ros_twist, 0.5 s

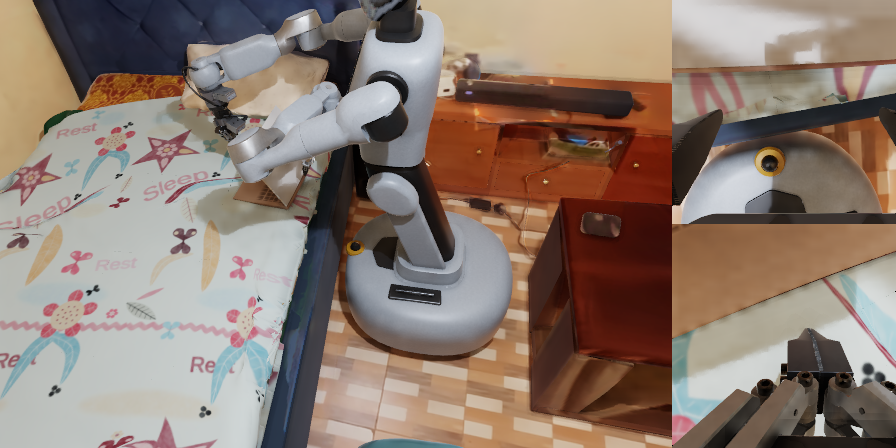R 557 -103 310, -21 15 -97, 42 90 5, 0. L 288 -77 303, 27 -4 -96, -12 -99 0, 98. Camera -147 1185 1489, 18 -64 -75, -98 -21 -6

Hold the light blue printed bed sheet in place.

right_twist: {linear: {x: -0.009, y: 0.001, z: -0.056}, angular: {x: 0.00, y: -0.01, z: 0.00}}
right_gripper: {position: 0.000}
left_twist: {linear: {x: 0.019, y: 0.001, z: -0.057}, angular: {x: 0.00, y: 0.01, z: 0.01}}
left_gripper: {position: 0.098}
